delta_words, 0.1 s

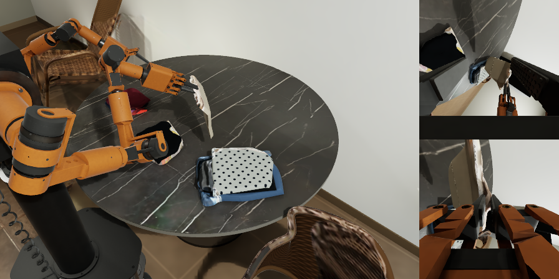R -61 720 1060, 83 49 28, 50 -87 5, 9. L -273 762 1250, 82 56 -15, 57 -77 29, 70. Camera 1053, 0 68 74, 100 0 0

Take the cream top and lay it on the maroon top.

R left 8 away 12 ccw 3 close 9 L right 4 up 7 away 3 tipnear 1 ccw 1 open 3
